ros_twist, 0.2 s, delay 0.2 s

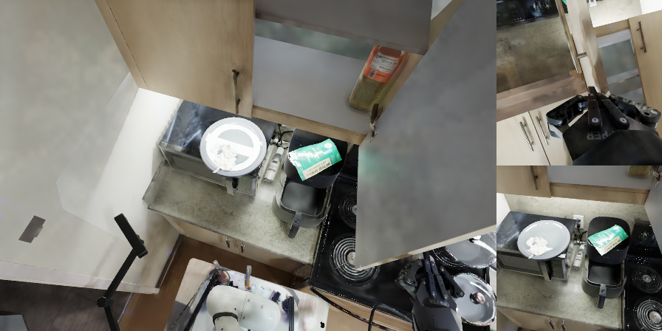R 202 -310 881, 97 13 -21, -7 96 28, 0. Camera 17 -13 1474, 41 11 -91, 27 -96 0

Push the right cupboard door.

twist: {linear: {x: 0.005, y: 0.076, z: 0.010}, angular: {x: -0.14, y: -0.01, z: 0.04}}
gripper: {position: 0.000}
